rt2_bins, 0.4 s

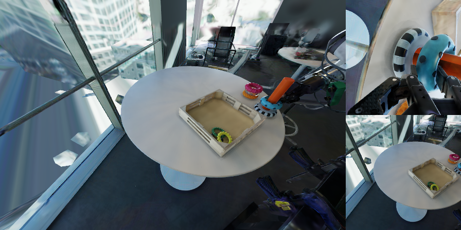R 497 -241 66, 27 73 -63, 20 60 78, 30. Camera 344 473 449, 61 -34 -72, -48 -88 1

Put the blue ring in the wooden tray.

0 128 128 187 128 127 129 212
